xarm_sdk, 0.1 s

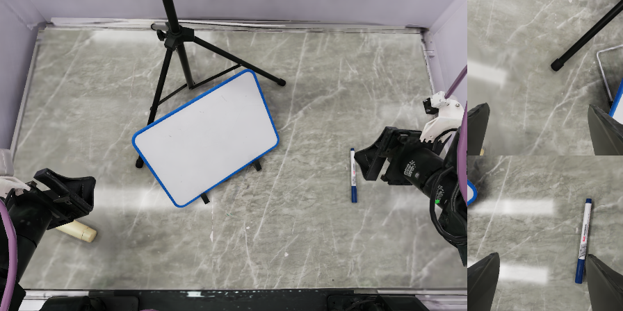R 313 -280 185, 73 15 -66, 2 -98 -21, 71. L 250 306 188, 85 3 -53, 23 -92 33, 82. Camera 141 8 738, 29 -1 -96, 0 -100 1
right.set_servo_cartesian([313.2, -279.8, 184.7, -162.5, -46.0, -11.7])
right.set_gripper_position(698)
left.set_servo_cartesian([250.1, 306.0, 187.5, 148.0, -51.6, 40.2])
left.set_gripper_position(811)

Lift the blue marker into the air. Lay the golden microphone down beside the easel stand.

right.set_servo_cartesian([307.9, -287.0, 149.5, -169.0, -40.4, -8.3])
right.set_gripper_position(634)
left.set_servo_cartesian([232.0, 337.9, 163.8, 156.2, -43.9, 44.3])
left.set_gripper_position(779)
